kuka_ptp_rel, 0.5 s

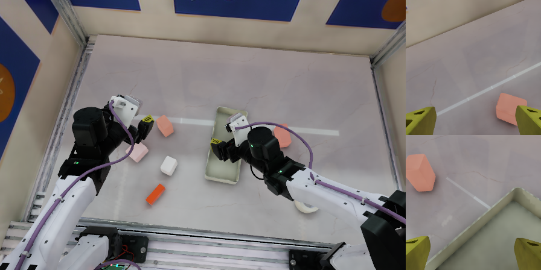R joints 42 97 46 20 -2 5, 340 7 97, 61 60 -52, 66 -74 -8, 69. L joints 1 65 34 3 17 21, 358 263 172, 85 -27 -45, -38 -91 -18, 69. Camera 40 59 802, 38 2 -92, 8 -100 1

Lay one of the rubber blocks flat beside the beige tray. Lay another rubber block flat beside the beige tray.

R: PTP_REL {A1 7.20, A2 5.82, A3 2.89, A4 1.30, A5 -2.47, A6 -3.47}
R: GRIP(68.4)
L: PTP_REL {A1 2.90, A2 9.35, A3 0.93, A4 0.34, A5 10.59, A6 5.78}
L: GRIP(68.1)
